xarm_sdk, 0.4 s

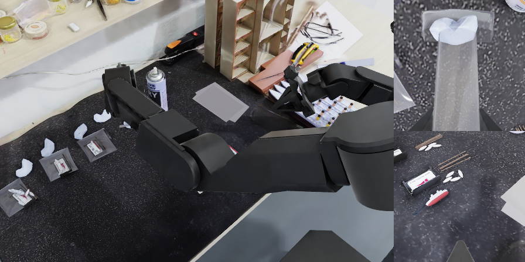R 347 -60 129, 53 62 -58, 76 -66 0, 0. L 616 228 103, 15 -16 -98, -56 -83 5, 31. Camera -66 626 920, 48 -45 -75, -69 -72 0
right.set_servo_cartesian([346.8, -60.5, 129.3, -179.6, -54.6, 48.8])
right.set_gripper_position(0)
left.set_servo_cartesian([616.5, 227.9, 102.5, 177.2, -12.0, -33.5])
left.set_gripper_position(264)

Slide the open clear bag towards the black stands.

right.set_servo_cartesian([346.8, -60.5, 129.3, -179.6, -54.5, 48.7])
left.set_servo_cartesian([587.5, 228.4, 116.2, 177.8, -30.9, -39.9])
left.set_gripper_position(169)
